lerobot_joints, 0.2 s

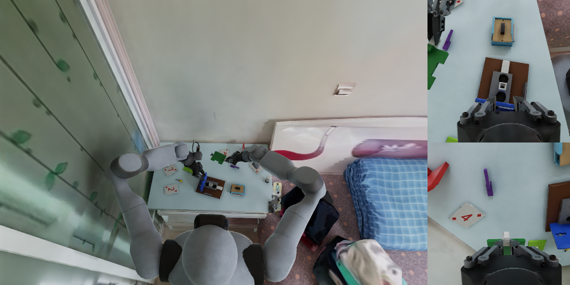R joints 32 58 -94 72 -99 13 23, 636 -57 112, 29 59 -76, -90 44 0, 12. L joints -49 -62 112 -82 -67 10 44, 504 78 122, -8 -39 -92, -100 8 5, 31. Camera -103 -24 1396, 56 3 -83, 3 -100 -2
{"right_j1.pos": 31.8, "right_j2.pos": 57.6, "right_j3.pos": -94.2, "right_j4.pos": 72.2, "right_j5.pos": -98.5, "right_j6.pos": 12.6, "right_j7.pos": 22.6, "right_grip.pos": 13, "left_j1.pos": -48.8, "left_j2.pos": -61.8, "left_j3.pos": 111.6, "left_j4.pos": -81.7, "left_j5.pos": -66.6, "left_j6.pos": 10.3, "left_j7.pos": 44.5, "left_grip.pos": 34}

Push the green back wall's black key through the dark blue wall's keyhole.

{"right_j1.pos": 31.8, "right_j2.pos": 57.6, "right_j3.pos": -94.2, "right_j4.pos": 72.1, "right_j5.pos": -98.5, "right_j6.pos": 12.7, "right_j7.pos": 22.6, "right_grip.pos": 0, "left_j1.pos": -49.2, "left_j2.pos": -65.3, "left_j3.pos": 109.5, "left_j4.pos": -80.6, "left_j5.pos": -71.0, "left_j6.pos": 17.4, "left_j7.pos": 42.4, "left_grip.pos": 44}
